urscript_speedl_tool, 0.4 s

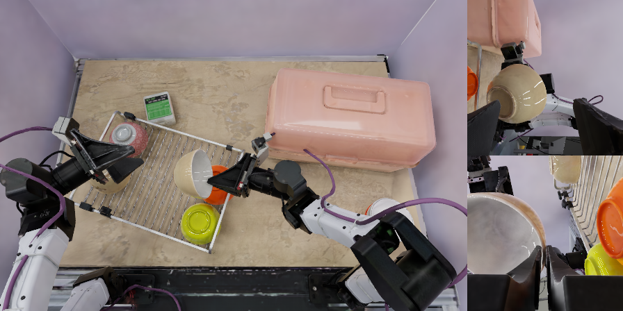R -57 677 182, -93 15 35, 12 99 -11, 5. L -228 568 209, 78 5 62, 8 -100 -3, 78. Camera 847, -1 94 34, 100 1 0

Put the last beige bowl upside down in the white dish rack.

speedl(in_tool([-0.005, -0.023, 0.029, 0.17, 0.02, 0.02]), a=5) # right
rq_move(255) # right
speedl(in_tool([-0.010, 0.003, 0.015, -0.03, -0.11, -0.06]), a=5) # left
rq_move(27) # left
